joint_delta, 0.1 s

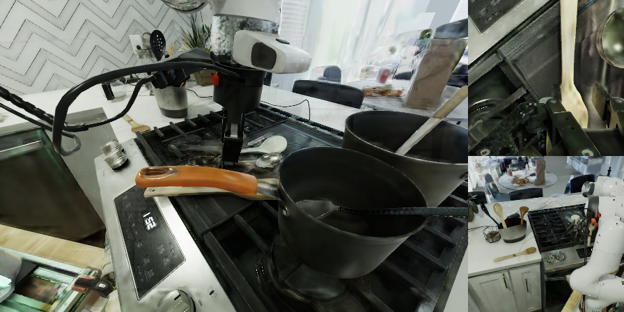R joints -71 15 4 -99 1 105 7, 228 -545 105, -4 15 -99, 97 24 0, 38. Camera -50 -633 311, 80 22 -55, 24 -97 -3

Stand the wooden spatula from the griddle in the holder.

R500504501445501570499499
